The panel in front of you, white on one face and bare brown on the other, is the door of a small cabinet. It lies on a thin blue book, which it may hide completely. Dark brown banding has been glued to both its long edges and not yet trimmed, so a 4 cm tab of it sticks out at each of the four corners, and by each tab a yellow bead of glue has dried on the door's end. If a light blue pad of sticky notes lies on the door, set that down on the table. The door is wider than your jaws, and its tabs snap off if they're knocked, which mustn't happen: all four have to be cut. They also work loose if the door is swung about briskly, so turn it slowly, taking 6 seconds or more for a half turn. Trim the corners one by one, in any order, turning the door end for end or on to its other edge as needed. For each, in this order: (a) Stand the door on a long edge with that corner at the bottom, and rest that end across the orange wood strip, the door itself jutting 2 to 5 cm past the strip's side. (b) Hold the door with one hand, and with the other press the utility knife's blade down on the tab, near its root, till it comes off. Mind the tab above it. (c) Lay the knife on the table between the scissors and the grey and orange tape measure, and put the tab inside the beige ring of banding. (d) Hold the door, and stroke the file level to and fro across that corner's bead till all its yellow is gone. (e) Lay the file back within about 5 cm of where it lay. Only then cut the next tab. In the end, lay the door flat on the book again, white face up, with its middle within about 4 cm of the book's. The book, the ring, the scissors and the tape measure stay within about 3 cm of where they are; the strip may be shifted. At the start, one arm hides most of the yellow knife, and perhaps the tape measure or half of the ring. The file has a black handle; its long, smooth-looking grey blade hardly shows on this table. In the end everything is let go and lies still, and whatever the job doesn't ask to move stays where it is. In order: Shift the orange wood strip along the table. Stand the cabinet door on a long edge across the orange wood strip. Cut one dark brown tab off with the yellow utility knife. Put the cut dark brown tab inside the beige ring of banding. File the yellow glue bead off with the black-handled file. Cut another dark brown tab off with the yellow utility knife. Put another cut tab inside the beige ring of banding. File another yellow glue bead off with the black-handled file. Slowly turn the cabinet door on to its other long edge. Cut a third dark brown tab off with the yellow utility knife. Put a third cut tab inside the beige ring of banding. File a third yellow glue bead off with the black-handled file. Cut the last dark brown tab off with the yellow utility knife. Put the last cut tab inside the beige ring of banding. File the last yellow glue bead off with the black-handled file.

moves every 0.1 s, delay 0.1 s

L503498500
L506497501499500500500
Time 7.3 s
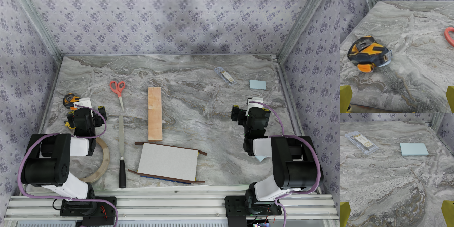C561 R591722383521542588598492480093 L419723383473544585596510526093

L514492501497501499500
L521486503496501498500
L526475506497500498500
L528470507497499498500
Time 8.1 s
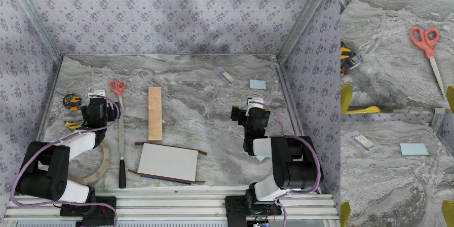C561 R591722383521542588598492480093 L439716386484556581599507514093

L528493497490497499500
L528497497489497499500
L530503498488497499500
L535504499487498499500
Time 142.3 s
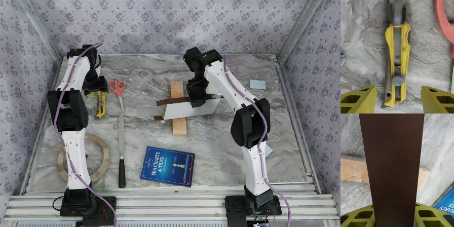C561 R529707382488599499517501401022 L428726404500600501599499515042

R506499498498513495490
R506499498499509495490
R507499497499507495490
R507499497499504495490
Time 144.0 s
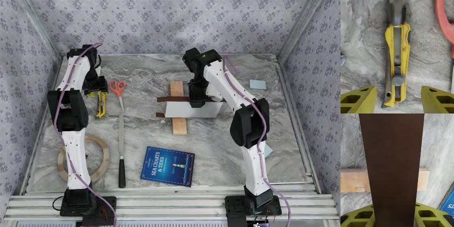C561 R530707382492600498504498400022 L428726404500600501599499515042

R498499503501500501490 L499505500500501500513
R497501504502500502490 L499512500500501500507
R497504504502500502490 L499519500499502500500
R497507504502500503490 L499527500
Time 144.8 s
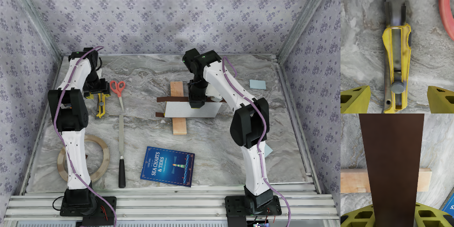C561 R530709383492600499504499400022 L428730405500600501599499513055

R499505502503500503490 L498531499498502500500
R499502502503500503490 L498528499498502500500
R500500500502500503490 L498527499498502500500
R500501499502500503490 L499527498497502500500
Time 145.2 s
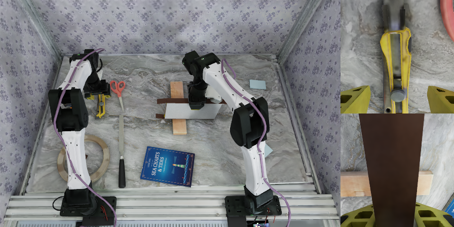C561 R530711382492600498504498400022 L427732405500600502599499512055

R501502499502500503490 L499527497496501500500
R501503498502500503490 L498526497496501500500
R502505498 L499526496496501500500
R502506498 L499523497497500500500
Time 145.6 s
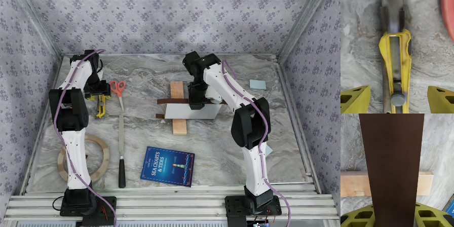C561 R530711382491600499504500400022 L427734405500600502599499511055

R502506498500500502490 L499522497497500500500
R502506498 L499522496497500500500
R502506498 L499522496496500500500
R501507498 L499520496497500500500
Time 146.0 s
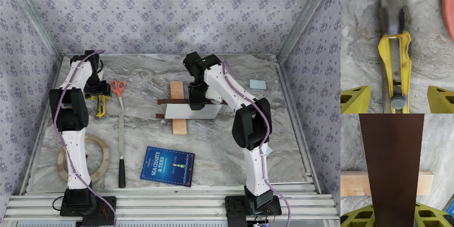C561 R530711382491600500504500400022 L427736405500600501599499511055

R501507498 L499514498
R502507498 L499505499
R501506498 L499499502
R499506498 L499498501
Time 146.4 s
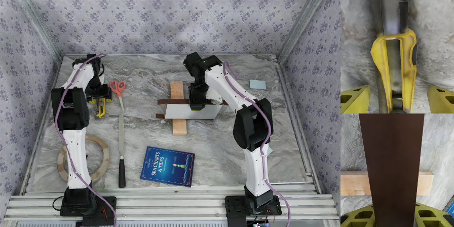C561 R530711382490600501504502400022 L427740404500600499599500511055

R499506499
R499506499
R499506499
R499505499
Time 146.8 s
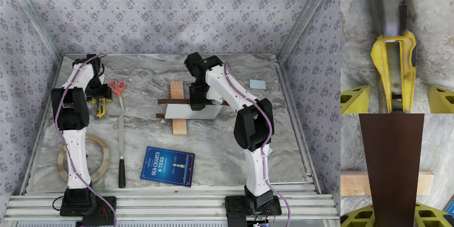C561 R531711382489599501503501400022 L427740404500600499599500511055

R500505499
R500505499
R500505499
R499505499
R500505499
R500505499
R500505499
R500505499
R500505499
R499505499 L500499499500500500460
R500505499 L500499499500500500460
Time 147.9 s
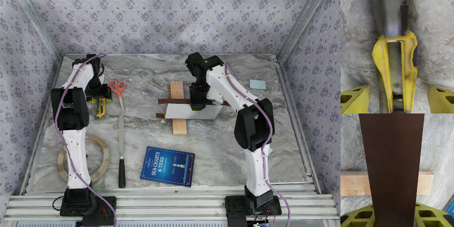C561 R531711382489599501503501400022 L427740404500600499599500511037

R500505499 L500499500500500500463
R500505499 L500498500500500500465
R499505499 L501498500500500500465
R499505499 L501498500500500500465
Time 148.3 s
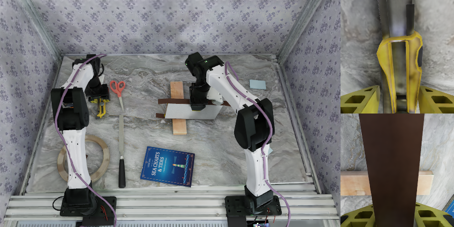C561 R531712382489599501503501400022 L427740404500600499599500511035

R500505499 L500494500
R500505499 L500488500
R500505499 L501475500
R500505499 L502462500501500499490
R500505499 L508453501503499495490
R499505499 L515450499505498492490
R500505499 L526452495506496485490
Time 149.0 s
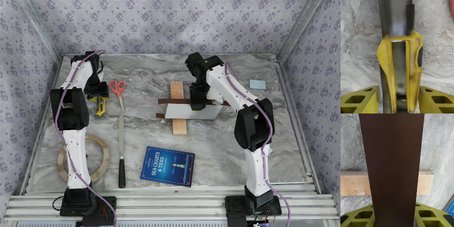C561 R531712382489599501503501400022 L428735404501600498599499511035

R500505499 L535453495507494480490
R500505499 L543458492507493475490
R500505499 L547464489505492472490
R500505499 L550467489505492471490
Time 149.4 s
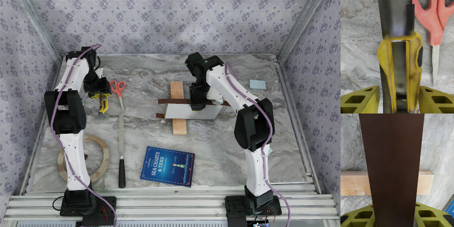C561 R531712382489599501503501400022 L435724400517599502598483514035

R499505499 L551466493506492470490
R500505499 L551464494507492469490
R500505499 L550462493508493469490
R500505499 L550462491507494468490
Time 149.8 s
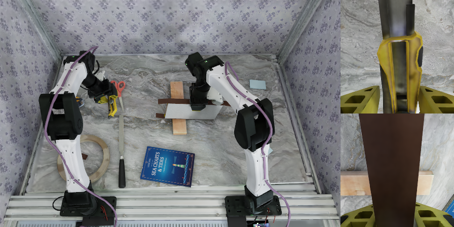C561 R531712382489599501503501400022 L447719393543590503587457523035

R500505499 L550462489507495468490
R500505499 L549463487507496467490
R500505499 L549464484506497467490
R500505499 L547464482506498466490
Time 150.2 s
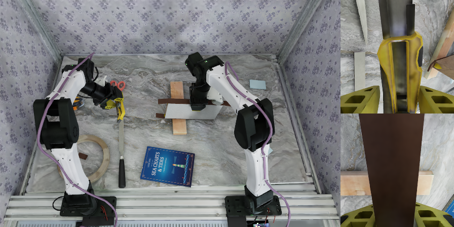C561 R531712382489599501503501400022 L455714386562578506575439527035

R500505499 L545464481506499466490
R499505499 L542464477505500465490
R500505499 L539464475505501465490
R500505499 L536467472505503465490
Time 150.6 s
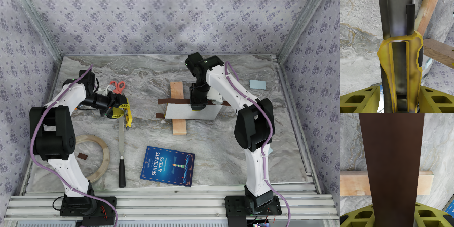C561 R531712382489599501503501400022 L465711375580560507555423531035

R500505500 L534469470505504465490
R500505499 L533475474505506468490
R500505499 L533480478505508471490
R500505500 L536482489506510477490
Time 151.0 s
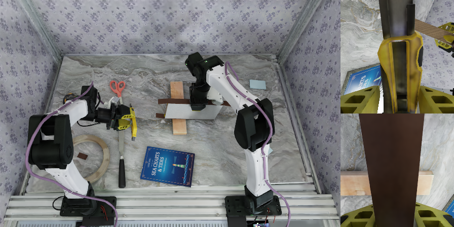C561 R531712382489599501503501400022 L472711364592538505535412534035

R500505499 L538484495506512482490
R499505499 L539485501505513486490
R500505499 L538488503503514489490
R500505499 L528489505501510491490
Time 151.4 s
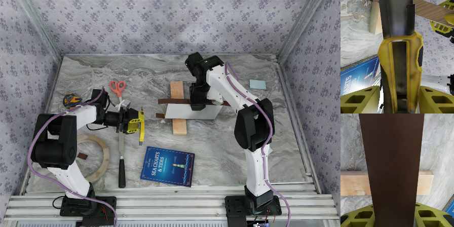C561 R531712382489599501503501400022 L481711360596529497529408528035

R500505499 L525488507502509491490
R500505499 L523489504502508491490
R500505499 L522491504501508491490
R500505499 L521493503501507492490
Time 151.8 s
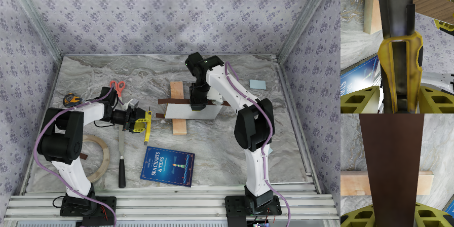C561 R531712382489599501503501400022 L487712361595528490530408526035

R500505499 L518493504501506492490
R500505499 L517493505501506492490
R500505499 L516494505501506492490
R500505499 L516494505501506492490
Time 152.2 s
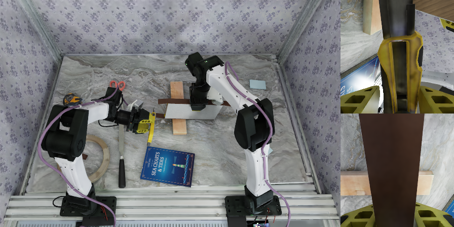C561 R531712382489599501503501400022 L490714361595528486531408526035

R500505499 L515494503501506492490
R500505499 L514492502502505491490
R500505499 L513491502502505491490
R500505499 L513491502502505491490
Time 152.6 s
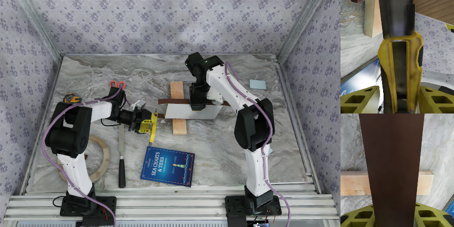C561 R531712382489599501503501400022 L492716361595528485531408525035

R500505499 L512492501501504492490
R500505499 L511491502501504492490
R500505499 L510489502501504492490
R500505499 L509489501500504492490
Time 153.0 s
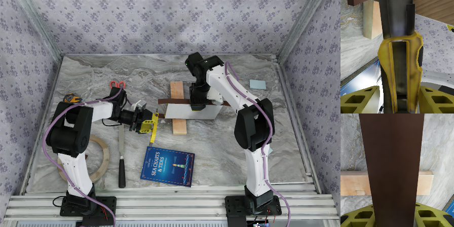C561 R531712382489599501503501400022 L493716361595528484531408524035

R500505499 L509489501500504492490
R500505499 L509489502501504492490
R500505499 L508490501501503493490
R500505499 L506492499501502495490
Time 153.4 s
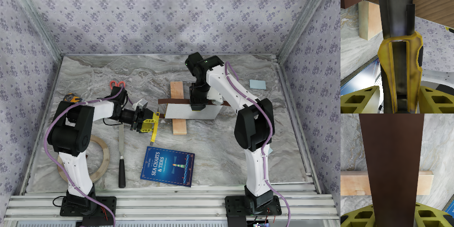C561 R531712382489599501503501400022 L494715362595524482528407524035

R500505499 L503494500501501496490
R500505499 L501497500
R500505499
R500505499
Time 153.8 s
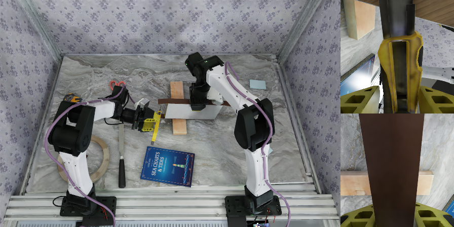C561 R531712382489599501503501400022 L495713362596521481525406522035

R500505499
R500505499 L499502499
R499505499 L499502499
R500505499 L499502499
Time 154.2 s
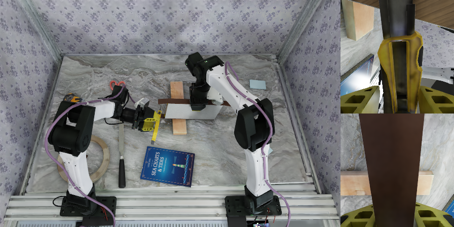C561 R531712382489599501503501400022 L495713362596520481524406522035

R500505499 L499502499
R500505499 L499502498
R500505499 L499502499
R499505499
R499505499
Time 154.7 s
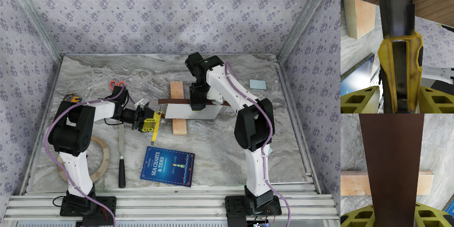C561 R531712382488599501503501400022 L495714361596520481524406523035

R500505499
R500505499 L500502500
R500505499 L501503500
R500505499 L502507500
R499505499 L503510500500501500490
R500505499 L504513499
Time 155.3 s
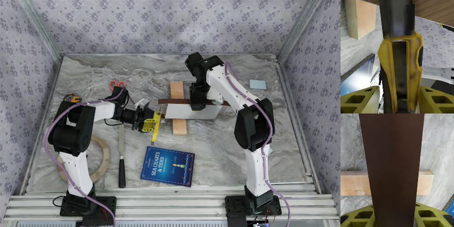C561 R531712382488599501503501400022 L495714361596520482524406523035

R500505499 L505516499
R500505499 L505515499
R500505499 L504515499
R500505499 L502514499
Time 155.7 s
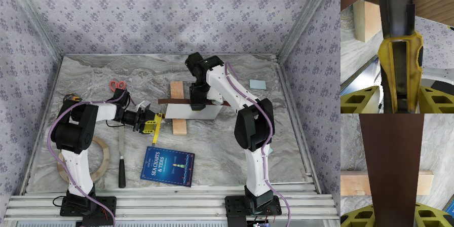C561 R531712382488599501503501400022 L496718361596520481524406523035

R500505499 L502513499499501501490
R500505499 L501511499498501502490
R500505499 L501510498498500503490
R500505499 L501509499498500503490
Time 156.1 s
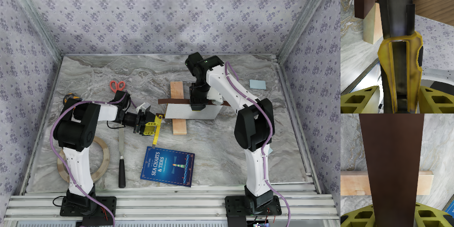C561 R531712382488599501503501400022 L496721361596520480525406525035

R500505499 L500509498498500504490
R500505499 L500511497497500505490
R500504500 L500513497496500505490
R500505499 L499514497495499506490
R500505499 L499515496495499507490
R500504499 L499515496495499507490
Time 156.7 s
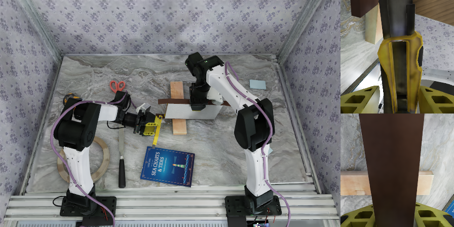C561 R531712382488599501503501400022 L496721361596521480525406525035

R500504499 L499515496494499507490
R500505499 L499514496494499506490
R500505499 L499514496494499506490
R500504499 L500511496495500505490
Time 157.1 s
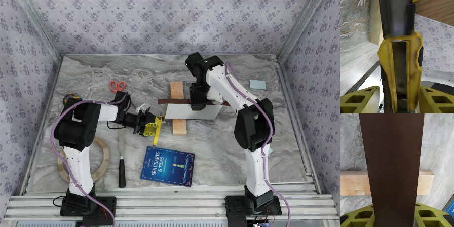C561 R531712382488599501503501400022 L495723361596522481527407526035

R500505499 L500510496496500505490
R500504500 L500508497497500504490
R500504500 L500504499
R500504499
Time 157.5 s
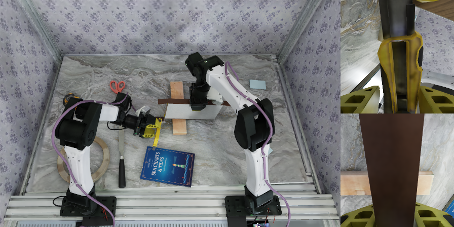C561 R531712382488599501503501400022 L495725360595525480531410530035

R500504499
R500505499
R500504499
R500504499 L501499501
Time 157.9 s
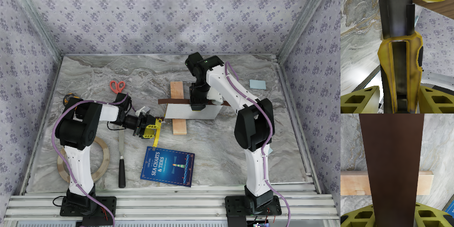C561 R531712382488599501503501400022 L495726359594526480531410531035

R500505499
R500504500 L501499502
R500505499 L500499502
R500504499 L500499502
R500504499 L500498502
R500504499 L500498502
R500504499 L500498502
R500504499
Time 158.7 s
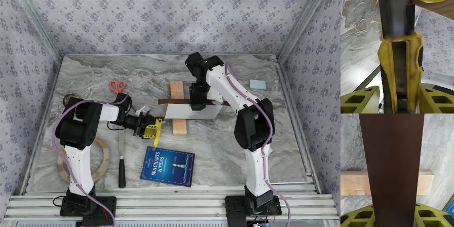C561 R531712382488599501503501400022 L495726360594526480531410530035

R500504499
R500505499
R500505499
R500504499 L497497502499499499490
R500504499 L494494504499498499490
R500504499 L488488509500495500490
R500505499 L481482514500493500490
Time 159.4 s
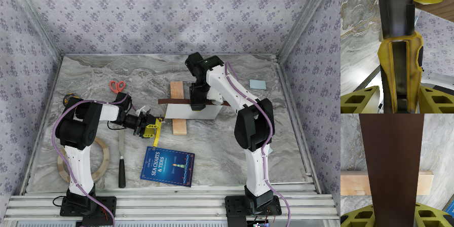C561 R531712382488599501503501400022 L495725360594526480531410530035

R500505499 L475477523501491503490
R500504499 L473472529503490505490
R500504499 L474474534507492511490
R500505499 L475479535509493517490
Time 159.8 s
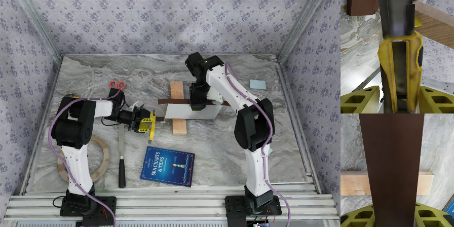C561 R531712382488599501503501400022 L489722368595529488531411533035

R499504499 L473486535509494522490
R500504499 L470492533508494525490
R500504499 L465496531507495527490
R500504499 L461500529506495528490
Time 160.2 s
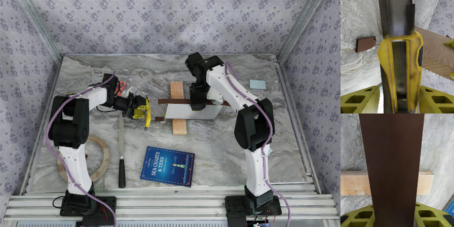C561 R531712382488599501503501400022 L483718381589546497545414525035

R500504499 L457505527504496529490
R500504499 L454512523501497529490
R500504500 L464515512498498522490
R500505499 L462516509498498523490
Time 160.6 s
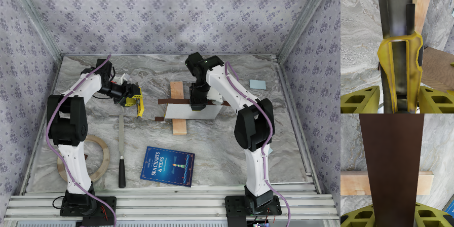C561 R531712382488599501503501400022 L473715393574567506565426518035

R500504499 L458514509498498525490
R500504499 L465510510499499520490
R500505499 L458509511500499522490
R500505499 L453512509499499524490
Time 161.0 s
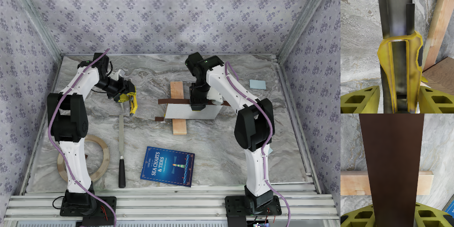C561 R531712382488599501503501400022 L466717397562578507576437517035

R500505500 L460511506498499520490
R500504500 L455511506498499522490
R500504499 L451511505497500524490
R500504499 L457510504497500521490
